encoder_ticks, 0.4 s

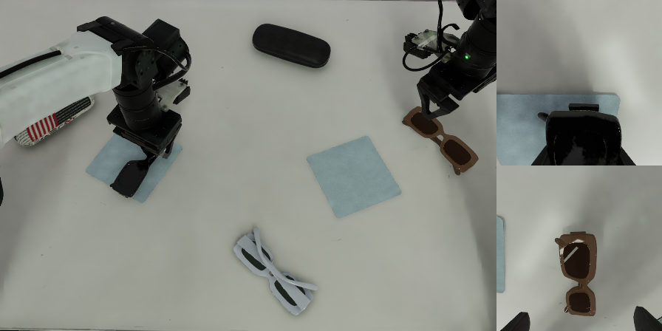R joints 9 129 115 -77 0 -28, 430 -335 101, -2 0 -100, 60 -80 -1, 79. L joints -32 135 111 -67 1 -4, 380 161 37, -2 1 -100, -48 -88 0, 45. Camera 2 -2 712, 45 0 -89, 0 -100 0
2147,3516,3360,1168,2046,1728,79,1683,3585,3306,1286,2055,2005,45

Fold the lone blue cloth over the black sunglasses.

2147,3516,3360,1168,2046,1728,80,1681,3599,3297,1309,2050,2004,40
